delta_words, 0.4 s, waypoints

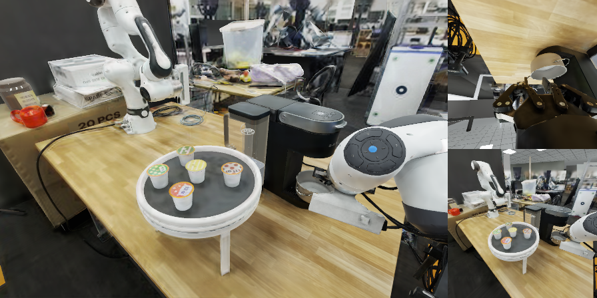R 312 399 478, 31 71 63, -88 -4 48, 44. Camera 527, -1 50 87, 100 2 0

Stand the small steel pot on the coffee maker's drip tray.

R up 1 near 1 tipaway 0 open 1
